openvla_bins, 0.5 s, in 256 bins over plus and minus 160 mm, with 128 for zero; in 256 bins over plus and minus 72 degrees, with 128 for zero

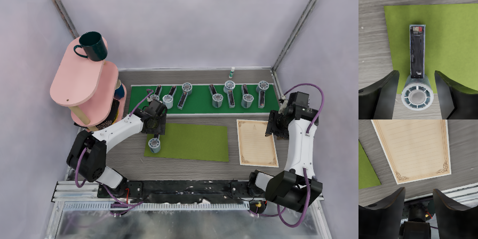R 406 66 853, 11 19 98, 96 25 -16, 43. L -119 58 985, 5 8 100, 100 7 -6, 55. Camera 966, -2 -49 -87

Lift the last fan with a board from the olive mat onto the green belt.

128 128 128 128 128 128 126 132 130 148 130 130 128 162
